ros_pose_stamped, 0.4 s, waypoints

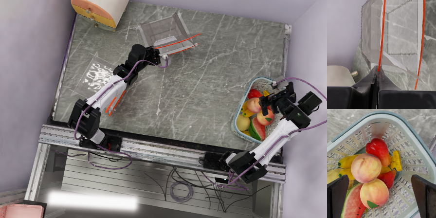R 298 -415 227, 66 36 -66, 57 -81 14, 92. L 455 119 183, 76 -46 -46, -63 -35 -70, 2. Camera -52 -11 1371, 19 3 -98, 17 -99 0
right_pose: {position: {x: 0.2978, y: -0.4155, z: 0.2269}, orientation: {x: -0.860, y: -0.304, z: -0.404, w: 0.064}}
right_gripper: {position: 0.0916}
left_pose: {position: {x: 0.4549, y: 0.1190, z: 0.1826}, orientation: {x: -0.641, y: 0.564, z: -0.512, w: 0.094}}
left_gripper: {position: 0.0017}

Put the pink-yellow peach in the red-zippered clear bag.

right_pose: {position: {x: 0.2964, y: -0.3983, z: 0.2319}, orientation: {x: -0.839, y: -0.331, z: -0.421, w: 0.094}}
right_gripper: {position: 0.0918}
left_pose: {position: {x: 0.4554, y: 0.1178, z: 0.1813}, orientation: {x: -0.643, y: 0.564, z: -0.510, w: 0.094}}
left_gripper: {position: 0.0000}
